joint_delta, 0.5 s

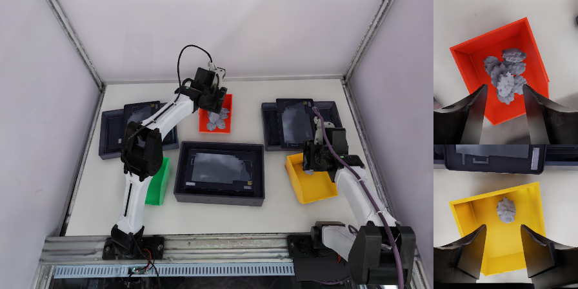R joints -2 62 39 -30 -2 -2, 264 -312 95, 60 1 -80, 1 -100 0, 52. L joints -28 131 114 -30 -2 -2, 522 36 107, 62 -30 -73, -43 -90 1, 53. Camera -174 -1 953, 52 3 -85, -1 -100 -3

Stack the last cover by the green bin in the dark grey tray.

R500500500500500500501 L498497527542472494501
